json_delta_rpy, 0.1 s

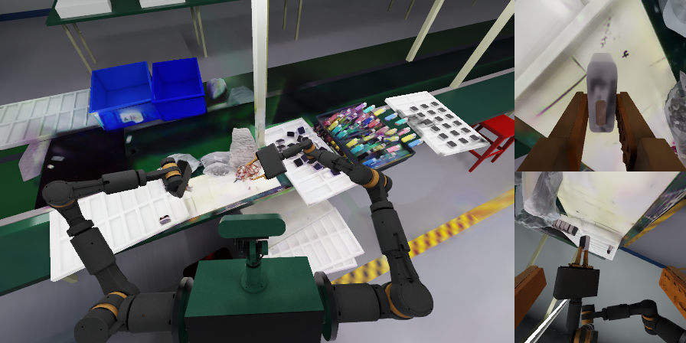R 569 -6 153, -14 87 -47, -84 -36 -41, 69. L 524 307 110, 29 5 -96, 92 -28 26, 15. Camera -97 -4 1001, 62 -2 -79, -4 -100 0

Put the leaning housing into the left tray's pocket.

{"right": {"grip": 0.94}, "left": {"position": {"x": -20.0, "y": 27.9, "z": -0.9}, "rotation": {"roll": -1.7, "pitch": 3.2, "yaw": 9.6}, "grip": 0.00}}
